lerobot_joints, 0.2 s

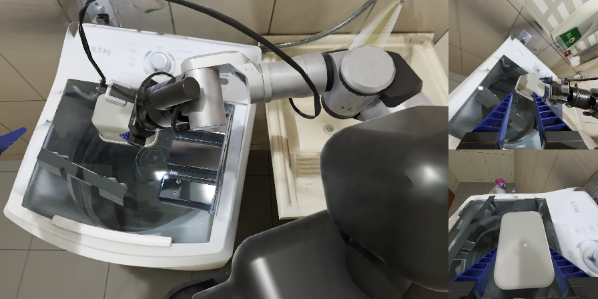R joints -110 -15 78 -68 -74 42 -63, 470 269 374, 44 63 -64, 87 -48 12, 92. L joints 48 96 53 -78 159 61 117, 420 457 496, 73 -51 -45, -15 -76 63, 45. Camera 65 175 988, 37 -15 -92, -34 -94 2
{"right_j1.pos": -110.1, "right_j2.pos": -14.9, "right_j3.pos": 78.5, "right_j4.pos": -68.1, "right_j5.pos": -73.8, "right_j6.pos": 42.4, "right_j7.pos": -63.2, "right_grip.pos": 89, "left_j1.pos": 48.2, "left_j2.pos": 96.3, "left_j3.pos": 53.1, "left_j4.pos": -78.5, "left_j5.pos": 159.1, "left_j6.pos": 60.8, "left_j7.pos": 116.5, "left_grip.pos": 43}

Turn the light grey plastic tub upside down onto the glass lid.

{"right_j1.pos": -110.0, "right_j2.pos": -14.9, "right_j3.pos": 78.6, "right_j4.pos": -68.4, "right_j5.pos": -73.7, "right_j6.pos": 42.2, "right_j7.pos": -63.2, "right_grip.pos": 50, "left_j1.pos": 48.2, "left_j2.pos": 96.3, "left_j3.pos": 53.1, "left_j4.pos": -78.5, "left_j5.pos": 159.1, "left_j6.pos": 60.8, "left_j7.pos": 116.5, "left_grip.pos": 44}
